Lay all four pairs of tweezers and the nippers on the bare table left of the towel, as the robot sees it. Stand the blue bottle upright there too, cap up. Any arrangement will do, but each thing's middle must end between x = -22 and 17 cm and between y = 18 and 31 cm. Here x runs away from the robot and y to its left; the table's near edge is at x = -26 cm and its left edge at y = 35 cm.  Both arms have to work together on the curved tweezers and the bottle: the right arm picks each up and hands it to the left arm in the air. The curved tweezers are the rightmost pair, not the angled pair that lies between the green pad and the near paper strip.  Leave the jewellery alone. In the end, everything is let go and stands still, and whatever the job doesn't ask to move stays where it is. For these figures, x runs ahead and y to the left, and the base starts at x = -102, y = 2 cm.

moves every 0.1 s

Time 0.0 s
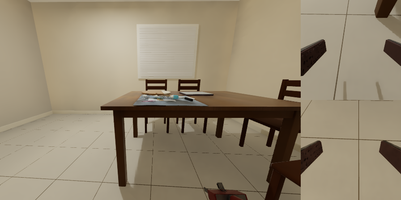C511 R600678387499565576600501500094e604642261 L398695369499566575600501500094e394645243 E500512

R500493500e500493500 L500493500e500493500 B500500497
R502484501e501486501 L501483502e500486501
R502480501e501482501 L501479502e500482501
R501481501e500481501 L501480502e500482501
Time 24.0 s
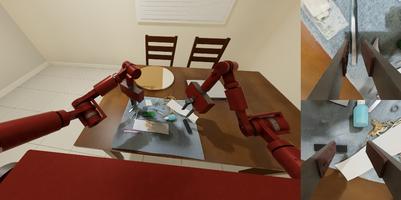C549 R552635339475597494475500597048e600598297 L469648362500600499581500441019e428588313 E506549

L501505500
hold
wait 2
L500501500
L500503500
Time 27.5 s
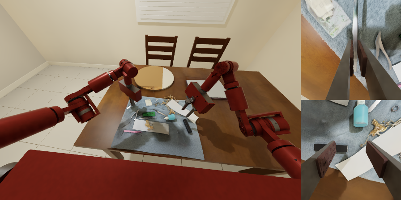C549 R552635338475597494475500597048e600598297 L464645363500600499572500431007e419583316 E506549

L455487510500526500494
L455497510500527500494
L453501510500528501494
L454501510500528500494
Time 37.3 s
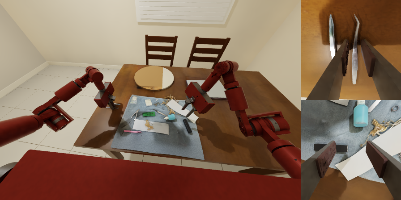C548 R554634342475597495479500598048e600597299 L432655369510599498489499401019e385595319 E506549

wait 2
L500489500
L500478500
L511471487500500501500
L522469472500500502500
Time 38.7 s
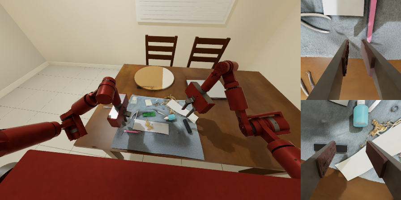C549 R552635339475597494475500597048e600598297 L462644321501600499490499400019e408605306 E506549

L522510472
L515517482
L506515491500500501500
L502511497e507512488
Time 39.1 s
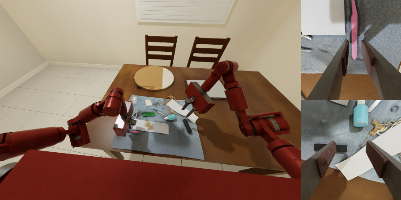C548 R554634342475597495479500598048e600597299 L468649322499600499485499401019e415609311 E506549

L500505500e506509491
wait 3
L500501500
L500503499
L501504499
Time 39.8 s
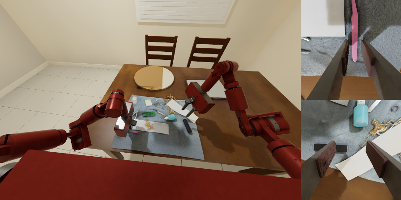C548 R554634342475597495479500598048e600597299 L468650321499600499485499401019e416612308 E506549

L501505500e504508491
L500505500e504509490
L500504499
L500504500
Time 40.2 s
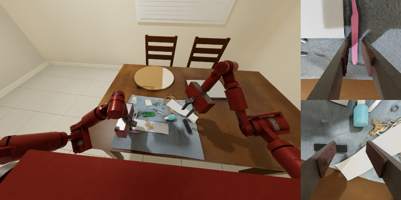C548 R554634342475597495479500598048e600597299 L468652321499600499485499401019e417614306 E506549

L500504500
L500504500
L500504500e503507492
L500500500
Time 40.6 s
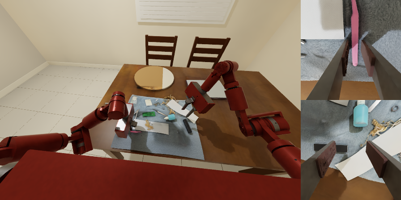C548 R554634342475597495479500598048e600597299 L469653321500600499485499401019e418615305 E506549

L500500500
L499500500
L500499500
L500498499
L500498499
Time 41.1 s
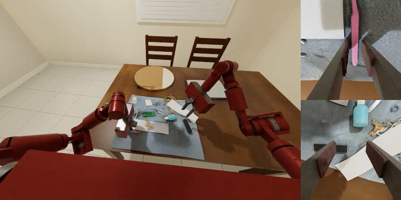C549 R552635339475597494475500597048e600598297 L468653314499600499489499401019e418616295 E506549

hold
hold
hold
L500500500500500500481
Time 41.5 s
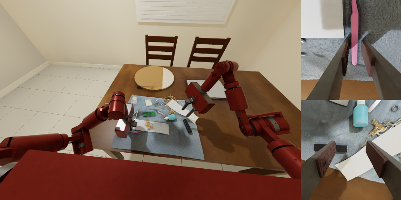C549 R552635339475597494475500597048e600598297 L467653314499600499490499401014e418616295 E506549

L500500501500500500481
L500500500500500500491
L499500500500500500492
L500500500500500500492
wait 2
L499487501
L498476501
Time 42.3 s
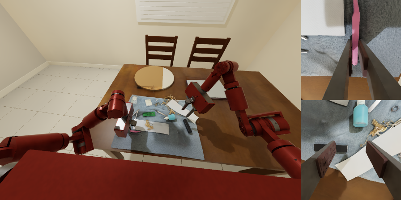C549 R552635339475597494475500597048e600598297 L467650315499600499490499401009e418615297 E506549

L483473515
L466475529
L455486538e458482522
L452497541500498500492e450483518
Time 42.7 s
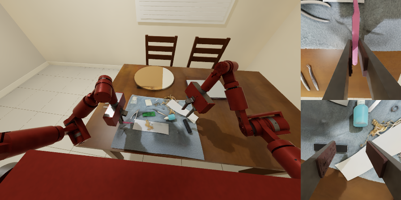C548 R554634342475597495479500598048e600597299 L454642334499600499486499401009e409608312 E506549

L450500543
L451500541
L451501540
L452501540500498500492
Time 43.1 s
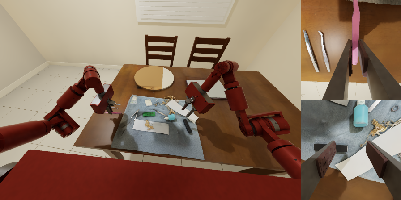C548 R554634342475597495479500598048e600597299 L433642352499600499487499401009e391602316 E506549

L462509532
L469518526
L483525514
L493527505
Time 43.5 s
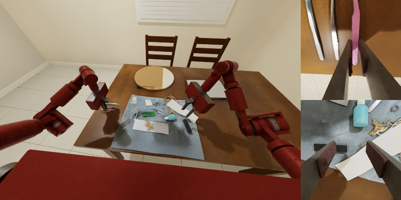C548 R554634342475597495479500598048e600597299 L422650361499600499488499401009e384600315 E506549

L499519500
L499511499
L499505500
hold
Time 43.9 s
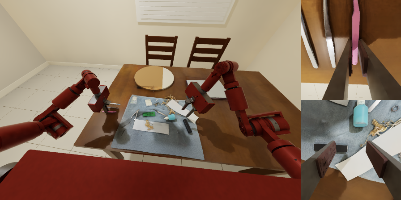C548 R554634342475597495479500598048e600597299 L422655361500600499488499401009e383602313 E506549

hold
hold
L500500500500500500534
L500500500500500500534
L500500500500499500522
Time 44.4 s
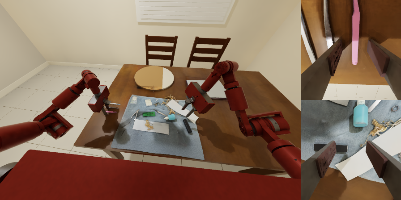C548 R554634342475597495479500598048e600597299 L422655361500600499488499401041e383602314 E506549

hold
hold
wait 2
L501489500
L501477500
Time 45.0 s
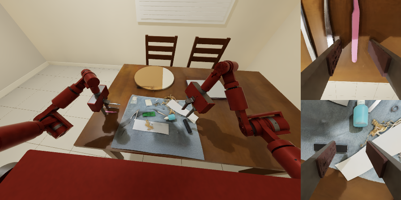C548 R554634342475597495479500598048e600597299 L422652361499600499489499401042e385602314 E506549

L515471498501490500500
L529470494501480500500
L536483492500476500500
L539494493500474500500
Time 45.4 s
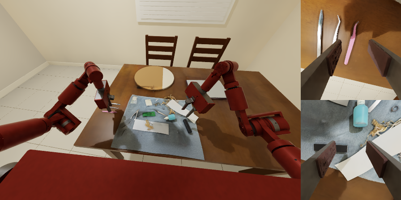C548 R554634342475597495479500598048e600597299 L434643358499600499520500402042e395600317 E506549

L540499492500474500500
L540500491500475500500
L539500491500475500500
L540499491500474500500
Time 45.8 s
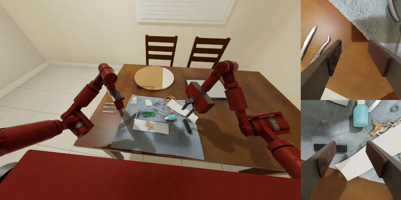C548 R554634342475597495479500598048e600597299 L451643355499600499557500418042e412603316 E506549

L540499491500474500500
L539499491500474500500
L537501492500476500500
L534502493500478500500e520494498
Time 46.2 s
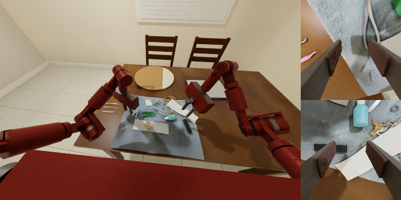C548 R554634342475597495479500598048e600597299 L467643351499600499584500445042e426602313 E506549

L525509494500483500500e508496500
L518515496500488500500
L509514498500494500500
L503510499
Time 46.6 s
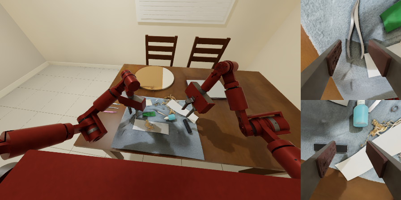C548 R554634342475597495479500598048e600597299 L473648350499600499591500458042e429602312 E506549

L500506500e490498505
Le491496506
hold
hold
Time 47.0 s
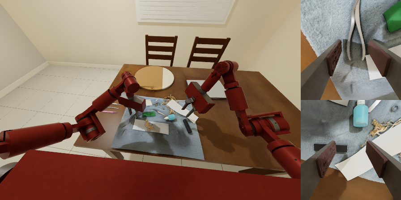C548 R554634342475597495479500598048e600597299 L473650350499600499591500459042e427602313 E506549

hold
L501501500
L503503500
L503503500
L502502500e490495506
L501503500e487495508
